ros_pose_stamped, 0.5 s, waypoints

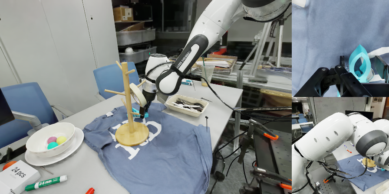R 713 -90 18, 25 4 -97, -17 99 0, 54. Camera 344 491 470, 46 -77 -45, -87 -50 -4
pose: {position: {x: 0.7127, y: -0.0898, z: 0.0177}, orientation: {x: -0.083, y: 0.988, z: 0.009, w: 0.129}}
gripper: {position: 0.0542}

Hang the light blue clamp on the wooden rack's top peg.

pose: {position: {x: 0.7120, y: -0.0899, z: 0.0208}, orientation: {x: -0.085, y: 0.988, z: 0.009, w: 0.129}}
